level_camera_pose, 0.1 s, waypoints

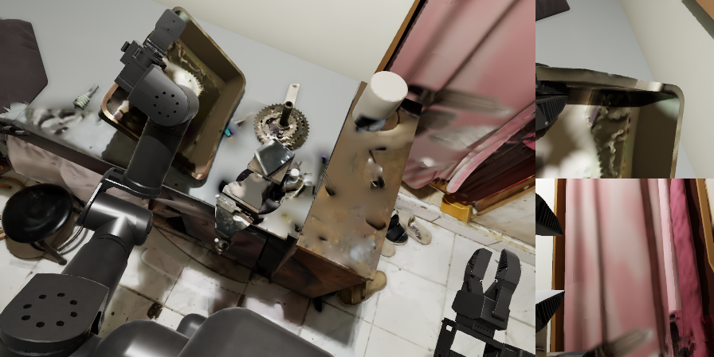R 519 605 122, 40 -22 89, 1 97 23, 56. L -254 636 612, -22 63 75, 76 59 -27, 2. Camera 826, 8 91 41, 100 -9 0
R630651281540478589501597523056 L436659403478563575576559473002

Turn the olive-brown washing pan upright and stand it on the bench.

R630651281540479589501597523058 L424676408497575566589531468000
